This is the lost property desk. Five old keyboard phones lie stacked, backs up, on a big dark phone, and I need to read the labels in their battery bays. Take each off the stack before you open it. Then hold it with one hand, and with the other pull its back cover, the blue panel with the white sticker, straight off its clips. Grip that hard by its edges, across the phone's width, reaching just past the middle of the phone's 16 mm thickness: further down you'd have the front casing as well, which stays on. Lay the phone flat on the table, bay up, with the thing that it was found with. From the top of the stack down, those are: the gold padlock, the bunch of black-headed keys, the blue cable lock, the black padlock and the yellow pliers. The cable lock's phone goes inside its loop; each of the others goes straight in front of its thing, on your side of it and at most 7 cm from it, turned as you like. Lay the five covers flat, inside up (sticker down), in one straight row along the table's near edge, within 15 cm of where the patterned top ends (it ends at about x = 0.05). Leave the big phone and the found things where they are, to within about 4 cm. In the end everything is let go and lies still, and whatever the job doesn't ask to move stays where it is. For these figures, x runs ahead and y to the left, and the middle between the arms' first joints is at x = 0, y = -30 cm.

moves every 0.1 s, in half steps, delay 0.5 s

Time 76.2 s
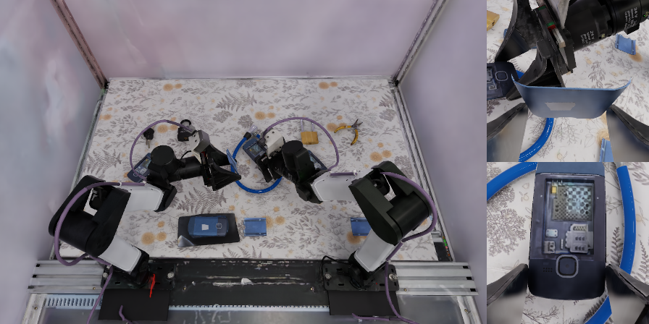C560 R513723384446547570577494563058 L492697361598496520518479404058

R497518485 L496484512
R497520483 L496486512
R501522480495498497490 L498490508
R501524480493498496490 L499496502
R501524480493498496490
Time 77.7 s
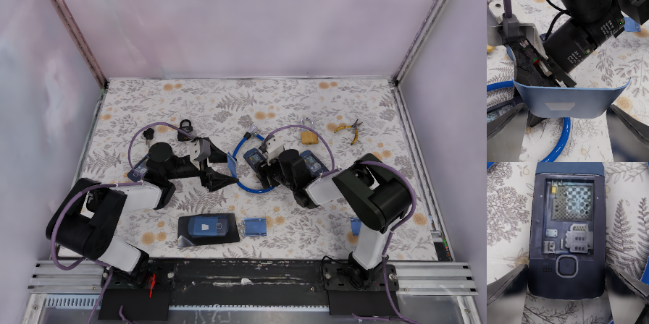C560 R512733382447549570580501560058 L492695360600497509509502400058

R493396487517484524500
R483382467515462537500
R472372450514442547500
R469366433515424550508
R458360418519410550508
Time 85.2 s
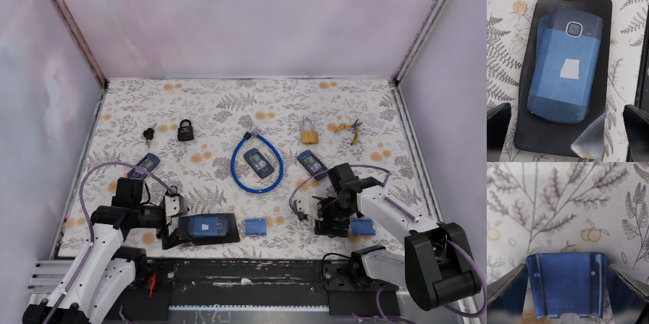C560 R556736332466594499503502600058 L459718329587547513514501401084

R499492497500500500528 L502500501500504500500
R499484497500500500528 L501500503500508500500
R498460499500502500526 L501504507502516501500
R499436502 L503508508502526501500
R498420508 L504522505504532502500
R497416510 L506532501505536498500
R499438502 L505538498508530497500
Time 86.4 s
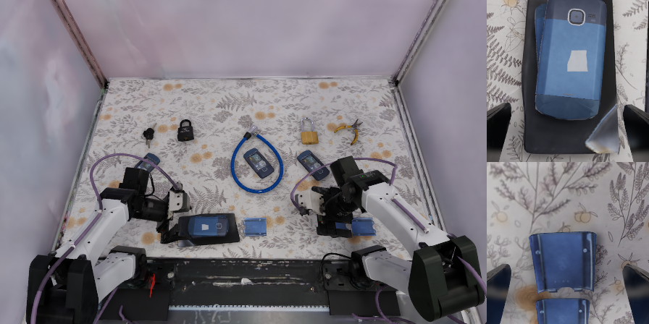C560 R555727333466594500503501600085 L458723331586552499501497400084

R495482513505500503500 L506506488499504493500
R496490507 L507506486496504494500
R499496502 L506506483495502493500
L506504483495502493500
L505504485496502494500
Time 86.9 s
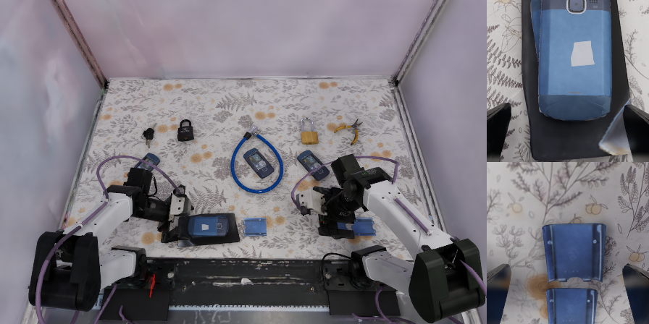C560 R556724331466594497503504600085 L458727333585552496494503400084

L505500491
L503500495
hold
hold
hold
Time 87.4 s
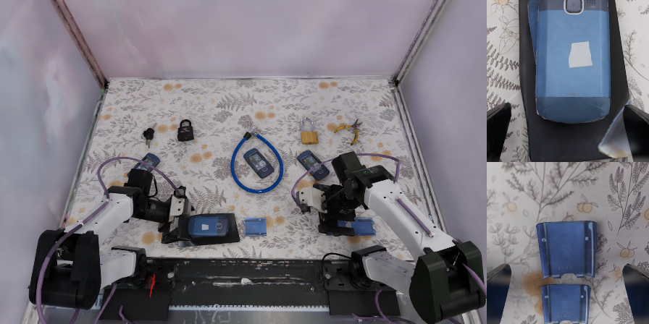C560 R556722332466594499503502600085 L459728332586550496493503400084

hold
hold
L499500502499500502460
L499500502499500502460
L499500502499500502460
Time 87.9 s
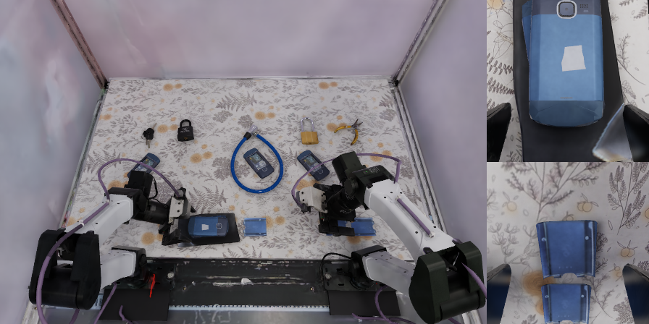C560 R556722332466594499504503600085 L459728331587549495493502400084

L500500500499500502460
L499500502499500502460
L499500502499500502460
R492496507500510504500 L500492500
R482492513497520510500 L499482502
R460482529490546524500 L499460502
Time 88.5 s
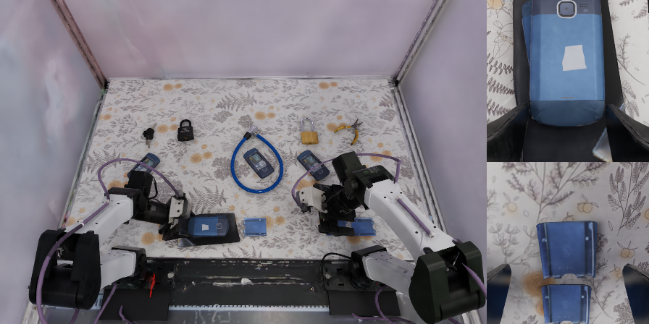C560 R556722332466594499504503600085 L459728331587549495493502400057

R442474544484568537500 L500436504
R426470557476584546500 L505422512510500498490
R415466562473592553500 L508418515513498496490
R409462564470596559500 L526430538532496489490
R406460566470596563500 L541438561548494484490
R406456571471596566500 L558442590571490480490
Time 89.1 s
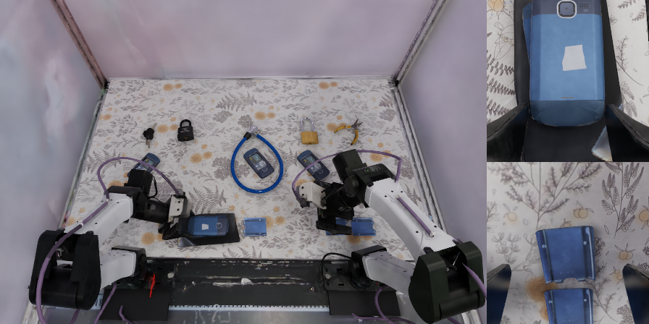C560 R553720334460592501514505599085 L459726331587549494493501400057

R405456573469592570500 L565446611582486479490
R406462571467588573500 L567442633595478485490
R407460569468586576500 L567426651605470488490
R405452573471582579500 L566412661618464493490
R403444576476578582500 L563402667625456496490
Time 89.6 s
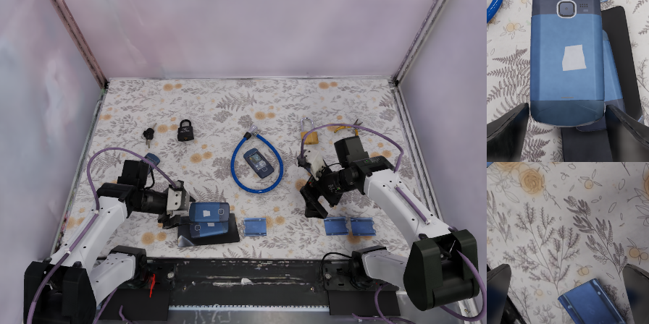C560 R541714345439578516557529577085 L463713337589545504494520402057

R406436583482576585500 L560390669631450504490
R412434590486576585500 L557374670638446507490
R414436593487574588500 L549360664638444512490
R421430594490574589500 L542340660635444512490
R425422594496570592500 L527332628615452503490
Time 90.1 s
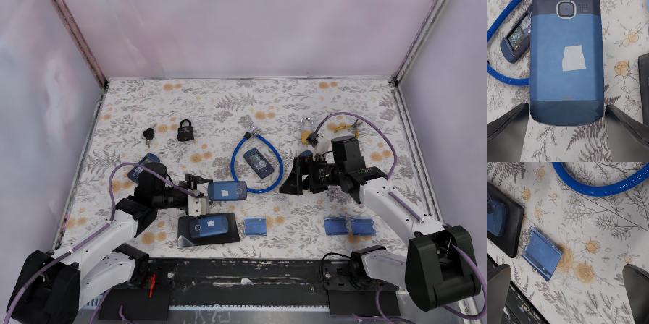C560 R528710355427556538568566533085 L475712353589537525497560420057

R432412593501568595500 L513340594594460496490
R444412593508558585500 L494366555566470489490
R453412588512548573500 L490390533547478486490
R463408587518536556500 L492408521533484483490
R466408581523526543500 L496418516527488482490
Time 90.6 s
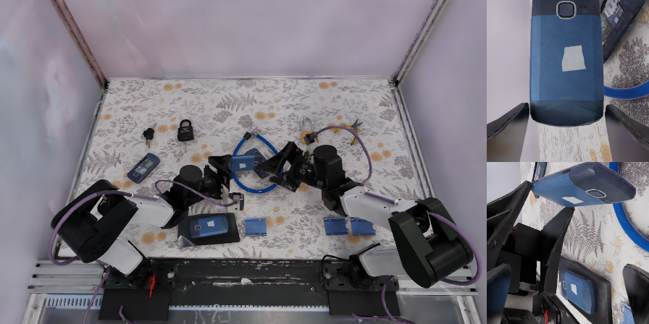C560 R511707366427533560539592498085 L488711375577530557489593466057

R474428565520518531500 L497424514524490483490
R476452551514514521500 L498426513524490483490
R482470536511510514500 L499430511522492482490
R486476527510510512500 L499440506517494484490
R493478514508508511500 L498456504513498488490
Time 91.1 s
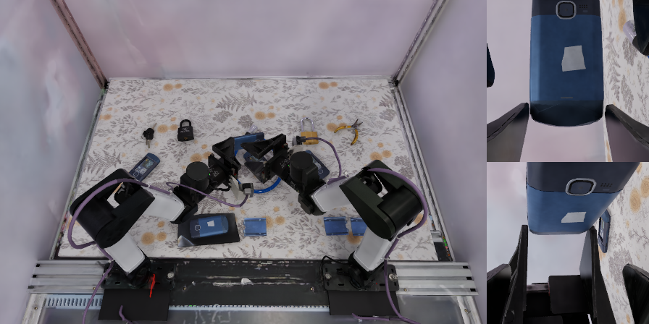C560 R498703380436512576505599489085 L489702383570517570487598489057

R495480509508508511500 L499472502508498493490
R498478504508508511500 L500482500505500494490
R498478504509508509500 L500490500
R498478504507506508500 L501494498
R498480504507506508500
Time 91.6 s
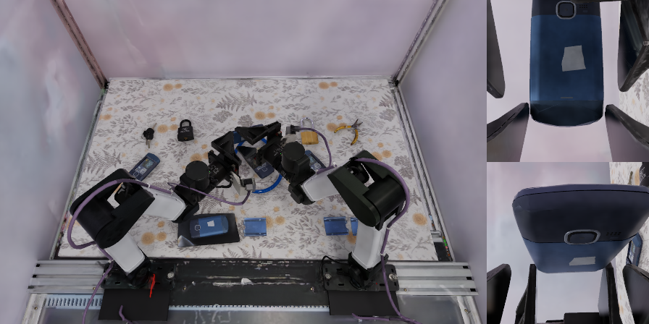C560 R494698388439504579497600493085 L489695385567509573492600496057

R498480504507506508500 L501504498
R498484504505504507500 L501504498
R501488503504504505500 L501504498
R501492503 L501504498
L501504498
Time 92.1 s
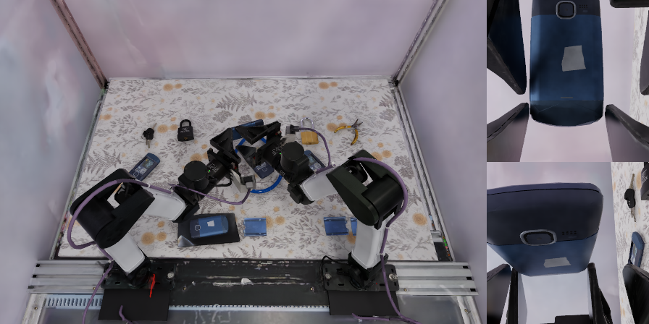C560 R494698388439502580496600494085 L489692385567503574495600500057

L501504498
R499504497 L501504498
R499504497 L501504498
R499504497 L501504498
R499504497 L501504498
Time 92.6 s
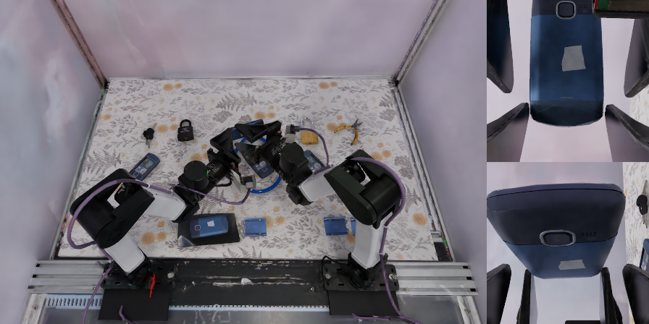C560 R494695389442498581492600497085 L489692385567503574495600500057

R499504497 L500504500
R499504497 L500504500
R500504500 L500504500
hold
R500504500501498498500
R499504502502498496500
R499504502
R500504504
R500502504
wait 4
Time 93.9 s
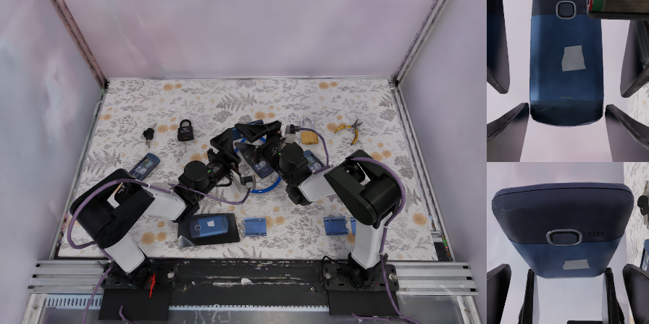C560 R493695389442498581492600498085 L489692385567504574495600499057

hold
R498502504
R499502502
hold
hold
hold
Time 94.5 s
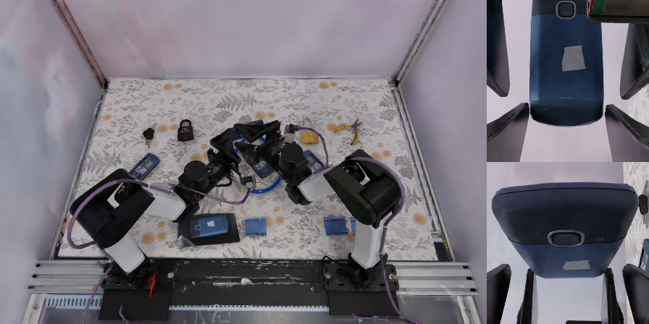C560 R493695389441497581493600498085 L489693385567504574495600499057

R502502501500500500460
R502502501500500500460
R502502501500500500460
R502500501500500500460
R502500501500502500460
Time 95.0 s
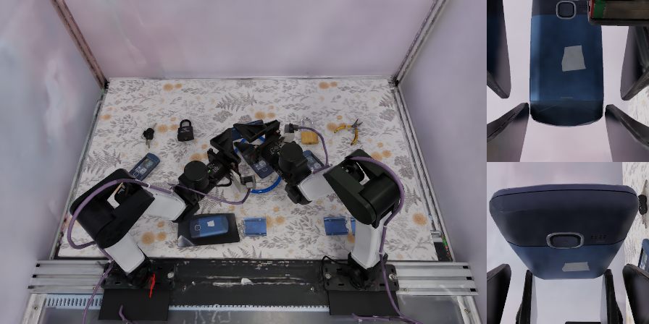C560 R493695389441498581494600498085 L489693385567504574495600499057

R502498501500502500460
R503500499 L497500501
R504500497 L496500503
R505500494 L494500508
R508500488 L492500512
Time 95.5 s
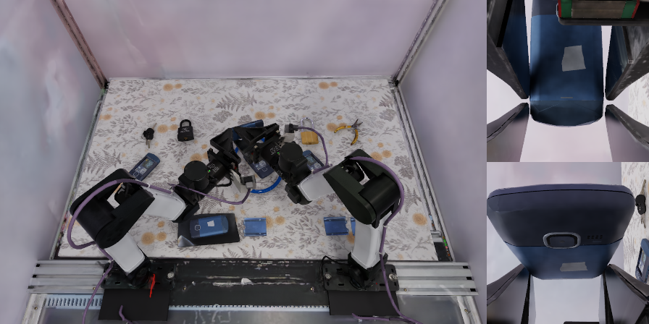C560 R493696389441498581494600498058 L489692385567504574495600499057

R513500484 L489500517
R514500480502500501490 L486500520497502501490
R515500479505500503490 L485500521492500498490
R514498480508500502490 L482498522487496495490
R511494483512500504490 L479494523480494495490
R507492486515498505490 L478494525477490493490
R505496489513498505490 L477498524479490494490
R507502490510500503490 L482504518480490495490
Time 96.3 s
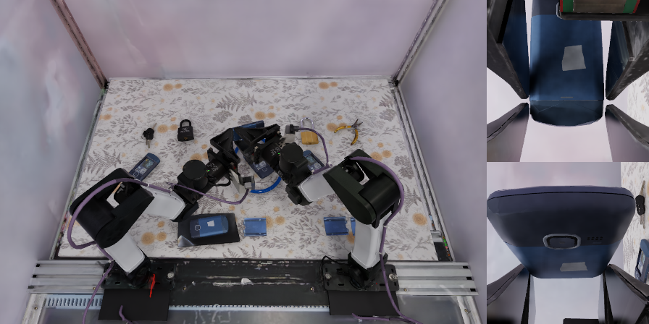C560 R493696389441498581494600498058 L489693385570505571495600498057

R508500493506500501490 L486510513486494497490
R509496491 L489508512489494499490
R508498493 L491502513496494498490
R508502493 L491496513498494499490
R507500495 L491492513
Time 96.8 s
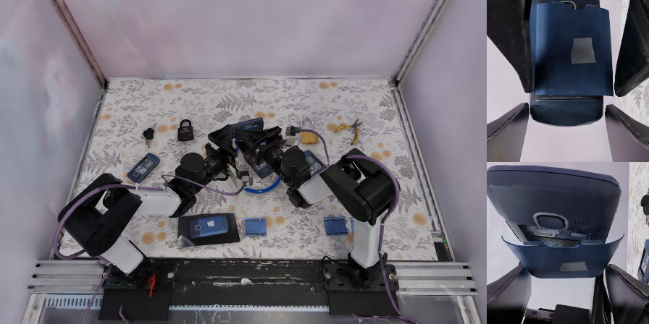C560 R494696388441492580492600504058 L488691386570509571499599489057

R505498496 L492492512
L491496509
L495498504
hold
hold
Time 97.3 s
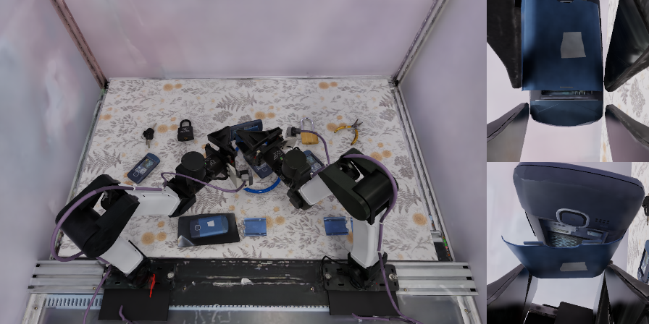C560 R494696387441491580492599506058 L488693387570513571499599484057

hold
hold
hold
R503498495503500499490 L496500503499500497490
R505498491 L490504506497500496490
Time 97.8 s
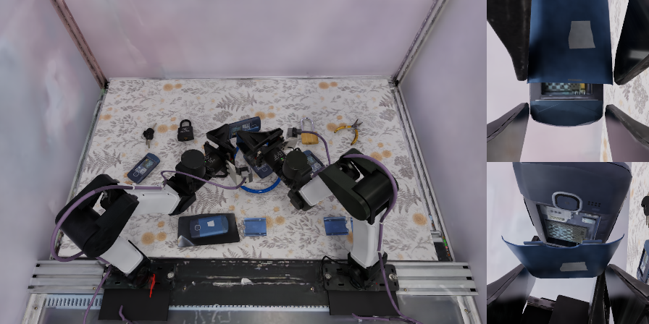C560 R495696387441490580492599506058 L487693388568512572500599483057

R512498472515490483490 L464518509479498485490
R516494459527480469490 L440532508461498476490
R518488446544468453490 L419552497439494462490
R513482444558460444490 L412572480423494452490
R500490442565454439490 L416598462410494448490
R491508439569450434490 L422616451400492445490
R486518439571448435490 L427622445396488445490
R486522439576446438490 L428620439395486442490
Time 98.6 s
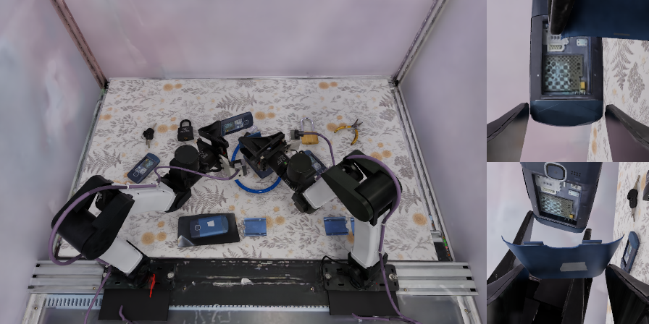C560 R497698383437492577501599511058 L479692392565513575509597476057

R489514443582446445490 L428620434397470439490
R490506445587446452490 L428616434398454435490
R490496450592444459490 L436616436410438434490
R491492451596444466490 L440618438419424434490
R493492456590448474490 L456620449438432450490
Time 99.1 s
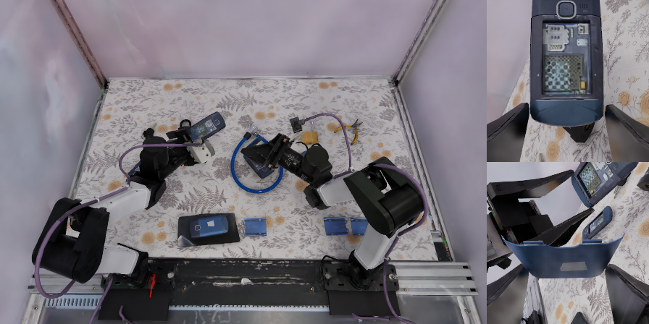C560 R499693375417490554524582552058 L458700391560524576544570443057

R496496460584450480490 L469614460456444464490
R497498471560464488490 L484600474472466479490
R497496485540474491490 L493588483484482487490
R496494494522486496490 L503562490494492495490
R497492501510492498490 L506542496
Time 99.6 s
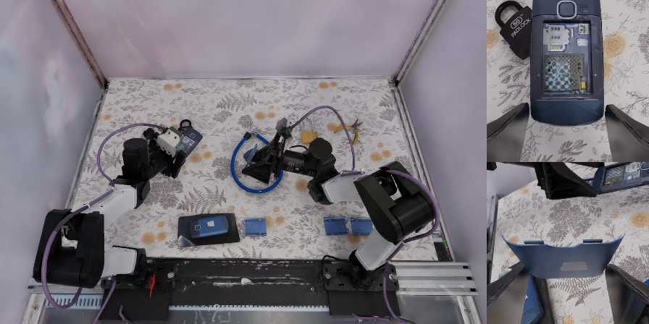C560 R497693365402495521518538591058 L442716384545541579581517445057

R498490504 L507528495
R497490505 L508522493
R496490507 L509524487
R496492507 L509526482494506499490
R497496505 L508530479494506499490
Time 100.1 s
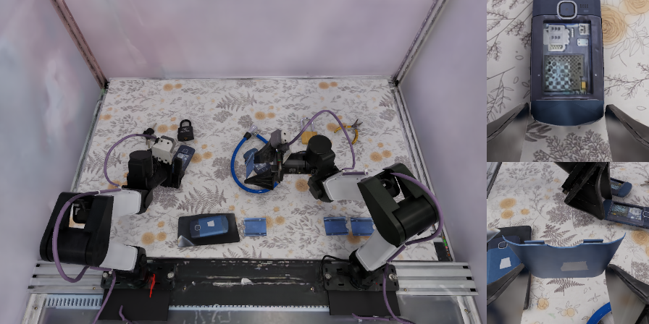C560 R497694359400498501501506600058 L438731380533550580592500461057

R499500502 L508530479491506500490
L510528480493506501490
L508516488496504500490
L508506493
L505502498
